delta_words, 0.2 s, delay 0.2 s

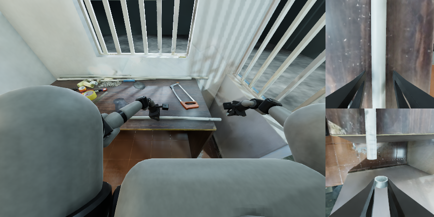R 468 546 479, -20 94 28, 5 -27 96, 20. L -34 605 494, 34 94 0, -2 1 -100, 44. Base. Camera 622, 0 72 70, 100 0 0

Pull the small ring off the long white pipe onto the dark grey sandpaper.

R left 56 up 16 near 1 tipnear 4 cw 5 tipright 1 close 20 L left 2 up 19 near 1 tipleft 1 open 1 B500500500
